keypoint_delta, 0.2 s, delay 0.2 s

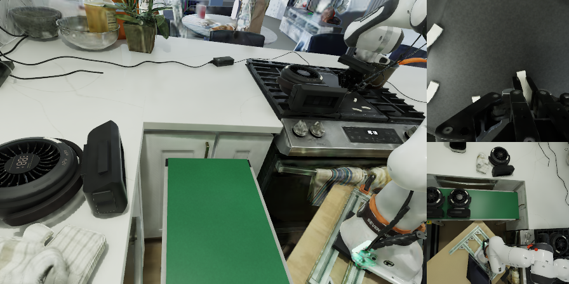R 682 427 978, 0 100 0, -58 0 82, 11. Camera 486, 10 63 77, 99 -15 0

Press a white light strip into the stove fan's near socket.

R457425483511499526516499501
